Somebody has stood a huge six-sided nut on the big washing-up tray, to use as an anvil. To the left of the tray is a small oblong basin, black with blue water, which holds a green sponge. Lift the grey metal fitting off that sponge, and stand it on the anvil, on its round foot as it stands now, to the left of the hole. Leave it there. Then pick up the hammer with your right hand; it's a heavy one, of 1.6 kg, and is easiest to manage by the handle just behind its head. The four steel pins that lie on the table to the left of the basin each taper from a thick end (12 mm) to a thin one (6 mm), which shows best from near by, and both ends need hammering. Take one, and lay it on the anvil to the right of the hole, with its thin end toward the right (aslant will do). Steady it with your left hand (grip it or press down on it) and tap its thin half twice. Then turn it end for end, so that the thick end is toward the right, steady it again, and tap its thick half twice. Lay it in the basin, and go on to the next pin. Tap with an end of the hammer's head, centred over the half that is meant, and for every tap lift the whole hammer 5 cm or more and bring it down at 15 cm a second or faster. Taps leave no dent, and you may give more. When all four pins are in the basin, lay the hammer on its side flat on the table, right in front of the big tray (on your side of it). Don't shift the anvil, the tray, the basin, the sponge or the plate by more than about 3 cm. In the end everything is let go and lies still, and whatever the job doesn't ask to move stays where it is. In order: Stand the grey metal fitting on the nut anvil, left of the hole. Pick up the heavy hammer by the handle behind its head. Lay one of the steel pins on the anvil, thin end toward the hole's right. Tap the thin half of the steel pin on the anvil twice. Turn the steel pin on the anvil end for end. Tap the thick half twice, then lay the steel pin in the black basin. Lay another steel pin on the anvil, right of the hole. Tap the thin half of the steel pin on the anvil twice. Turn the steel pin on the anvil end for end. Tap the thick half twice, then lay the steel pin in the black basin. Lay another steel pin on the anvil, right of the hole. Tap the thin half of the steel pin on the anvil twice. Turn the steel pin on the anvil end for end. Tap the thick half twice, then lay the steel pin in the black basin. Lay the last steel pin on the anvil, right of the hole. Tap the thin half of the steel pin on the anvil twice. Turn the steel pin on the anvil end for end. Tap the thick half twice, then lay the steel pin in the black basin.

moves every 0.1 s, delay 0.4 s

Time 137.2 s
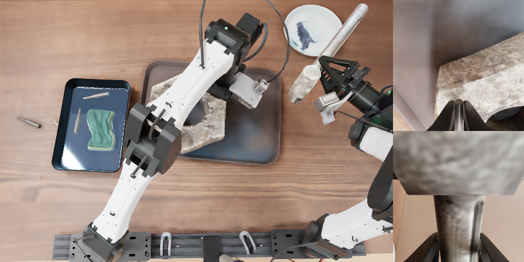C573 R577674350429498570500400497031 L524705342503600498450500413008

hold
hold
hold
L499505501499500501492
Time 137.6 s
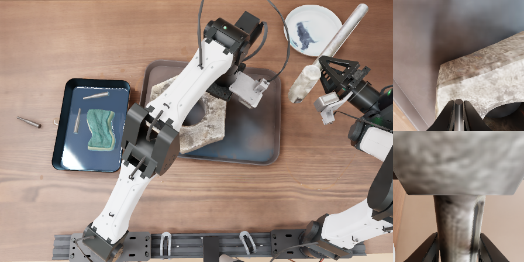C573 R577674350429498570500400497031 L523704341504600498450500413008

L498509502498500502492
L498514502497500502492
L499519503497500503492
L499523503496500503492
L499527503495500504492
L499527502495500504492
L499524502496500503492
L499519503497500502492
L498517502497500502492
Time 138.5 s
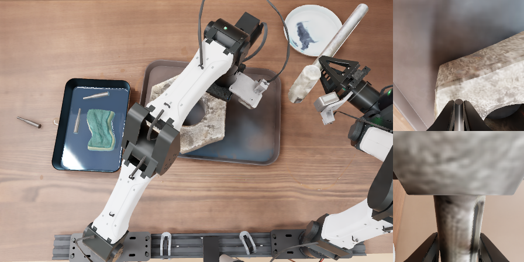C573 R577674350429498570500400497031 L523705341503600497450499413008

L498518501497500502492
L498518501497500503492
L498516501497500503518
L498514501497500503518
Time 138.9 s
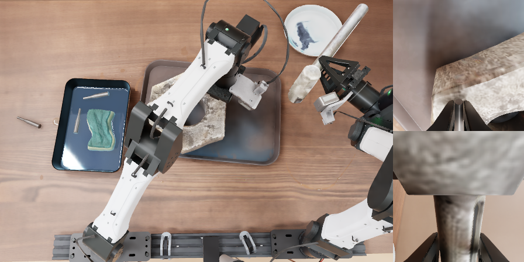C573 R577674350429498570500400497031 L523708341502600496450497413008

L498511502497500502514
L499509502497500502500
L499497503500500500500
L499486503503500498500
L499484503503500498500
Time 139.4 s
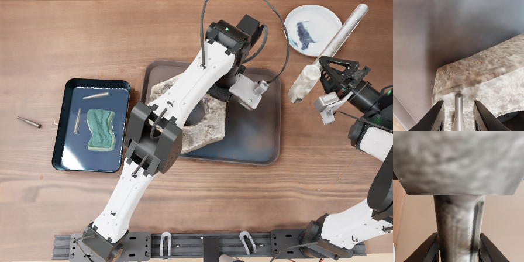C573 R577674350429498570500400497031 L523707341502600496450497413025

L487480508500497493500
L476480514497493487500
L468487517494491484500
L463496520491490483500
